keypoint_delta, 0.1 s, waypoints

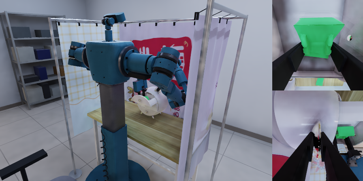R 195 480 1337, -41 85 34, -64 0 -77, 12. L 51 543 1315, 14 98 -11, -63 1 -78, 49. Camera 750, 0 34 94, 100 0 0

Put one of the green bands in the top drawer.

R500500501497500495503500501 L503500499495502508489502501
